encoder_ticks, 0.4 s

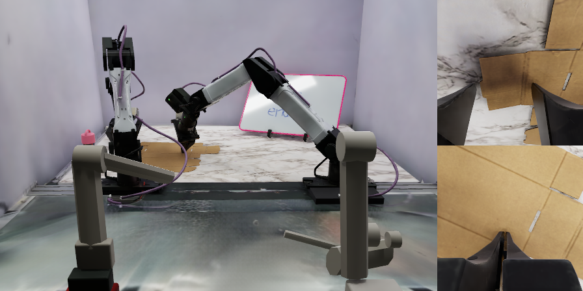R joints 60 140 109 -20 27 28, 344 172 22, 67 26 -70, 38 -93 1, 0. L joints 13 119 83 -41 6 16, 394 401 21, 25 -3 -97, -5 -100 2, 70. Camera -1078 50 461, 96 -1 -29, -1 -100 0
2730,3644,3290,1826,2357,2364,0,2201,3398,2997,1584,2117,2227,70

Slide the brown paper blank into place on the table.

2732,3647,3277,1845,2359,2364,0,2203,3405,2992,1596,2118,2229,69
